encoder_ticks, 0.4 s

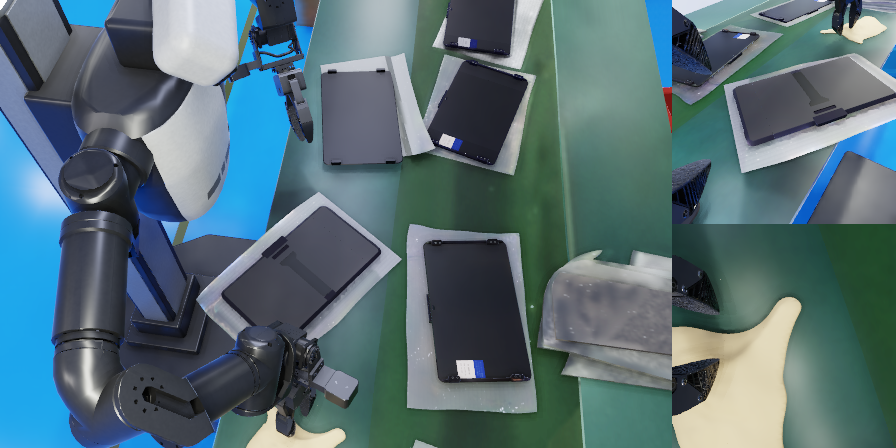R joints 90 -106 -48 -121 -135 2 -63, 288 -383 28, 6 -29 -96, -38 -89 24, 44. L joints 18 128 -48 -151 -35 16 21, 210 208 172, 35 -61 -71, -35 61 -71, 80. Camera 404 -660 1242, -7 52 -85, 99 14 0
3077,842,1502,674,515,2074,1327,44,2251,3502,1499,325,1655,2230,2284,80

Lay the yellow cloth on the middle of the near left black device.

3083,843,1505,679,522,2073,1336,44,2251,3502,1499,325,1655,2230,2284,80
